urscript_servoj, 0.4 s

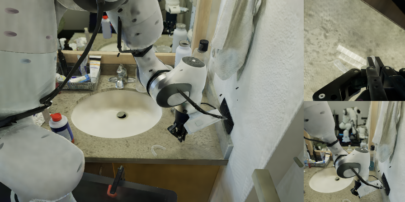R joints -14 22 -20 -138 21 158 -95, 394 -287 37, 1 1 -100, -67 74 0, 8. Camera -206 -287 714, 75 15 -64, 21 -98 1
servoj([-0.2406, 0.3830, -0.3424, -2.4148, 0.3656, 2.7658, -1.6624])
rq_move(233)

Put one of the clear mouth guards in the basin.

servoj([-0.2347, 0.3824, -0.3410, -2.4148, 0.3663, 2.7680, -1.6565])
rq_move(255)
